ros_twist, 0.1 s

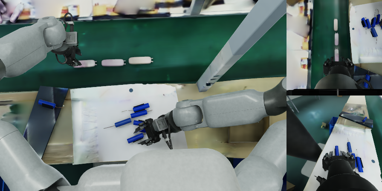R 178 26 24, -19 55 -81, 94 33 0, 44. L 497 243 61, 0 -18 -98, -100 -1 0, 40. Camera 113 7 1321, 18 -1 -98, -4 -100 0

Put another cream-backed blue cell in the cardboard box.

right_twist: {linear: {x: -0.003, y: 0.025, z: -0.032}, angular: {x: 0.00, y: 0.00, z: 0.00}}
right_gripper: {position: 0.040}
left_twist: {linear: {x: -0.246, y: 0.068, z: 0.094}, angular: {x: -0.34, y: 0.07, z: 0.15}}
left_gripper: {position: 0.034}
